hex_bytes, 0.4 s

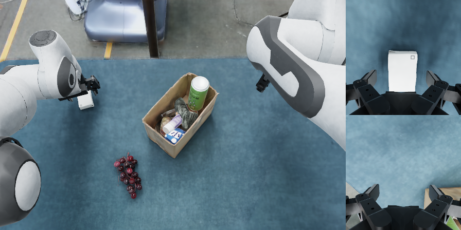R 282 646 389, 0 100 0, -67 0 -75, 85. L -340 851 442, 0 100 0, -96 -1 -29, 85. Camera 885, 0 92 39, 100 0 0

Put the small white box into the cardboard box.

8008008008008008000007FD8028298008008000C1
